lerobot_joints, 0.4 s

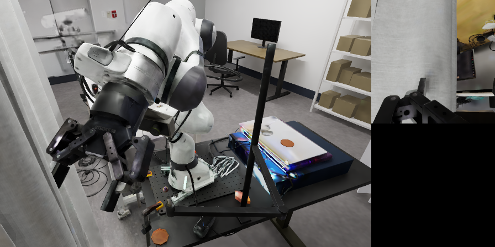R joints 58 -22 1 -126 -21 158 25, -531 322 599, -63 53 -56, -64 -77 -1, 87. Camera -766 255 836, 81 -28 -51, -33 -94 0
{"j1.pos": 58.0, "j2.pos": -21.5, "j3.pos": 1.3, "j4.pos": -125.7, "j5.pos": -21.1, "j6.pos": 158.0, "j7.pos": 25.2, "grip.pos": 99}

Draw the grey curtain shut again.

{"j1.pos": 56.4, "j2.pos": -17.2, "j3.pos": 3.3, "j4.pos": -121.5, "j5.pos": -23.0, "j6.pos": 159.3, "j7.pos": 27.9, "grip.pos": 100}
